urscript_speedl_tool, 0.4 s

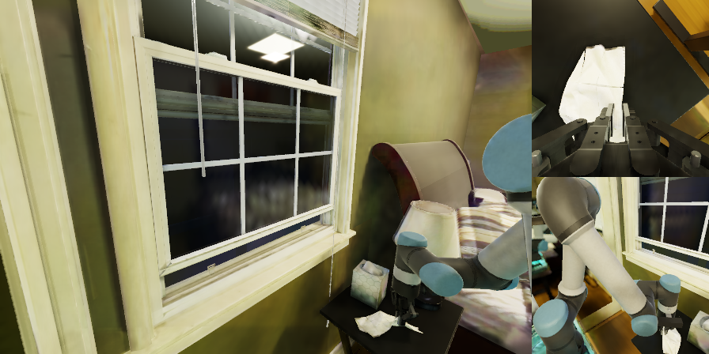R 457 610 610, 0 100 -1, -7 -1 -100, 9. Camera 718, 0 20 98, 100 0 0

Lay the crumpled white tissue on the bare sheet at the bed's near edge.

speedl(in_tool([0.040, 0.002, -0.080, 0.00, 0.00, 0.00]), a=5)
rq_move(254)
